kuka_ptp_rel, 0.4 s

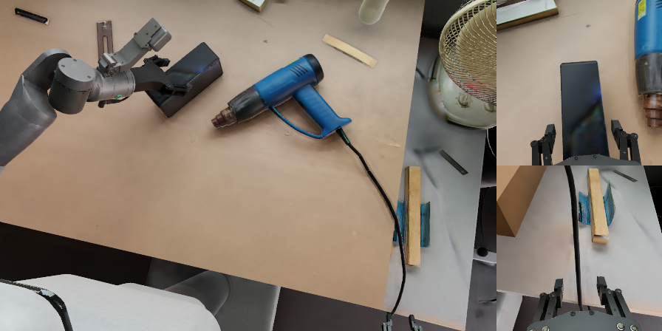R joints -39 16 44 -47 15 -42 57, 76 -507 -107, 85 8 -51, 15 -98 9, 43. L joints -30 40 42 -101 -53 56 5, 500 103 92, 52 -41 -75, -61 -79 0, 72. Camera 182 -166 857, 19 9 -98, 21 -98 -5

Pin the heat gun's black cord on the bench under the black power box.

R: PTP_REL {A1 7.50, A2 3.33, A3 -1.44, A4 14.86, A5 -0.96, A6 -8.54, A7 0.68}
R: GRIP(42.5)
L: PTP_REL {A1 -0.77, A2 -0.68, A3 1.71, A4 2.05, A5 0.56, A6 -1.53, A7 -0.30}
